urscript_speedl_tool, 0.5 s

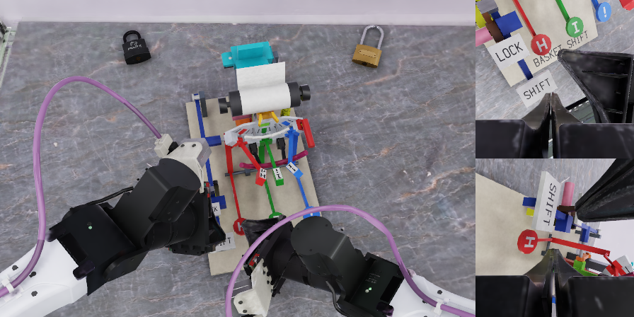R 7 740 218, -80 50 34, -31 -82 48, 0. L -38 704 202, 50 77 41, 87 -45 -20, 0. Camera 868, -1 91 42, 100 1 0

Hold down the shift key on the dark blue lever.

speedl(in_tool([-0.015, -0.005, 0.013, 0.01, 0.03, -0.10]), a=5) # right
rq_move(255) # right
speedl(in_tool([0.000, 0.000, 0.000, 0.00, 0.00, 0.00]), a=5) # left
rq_move(255) # left
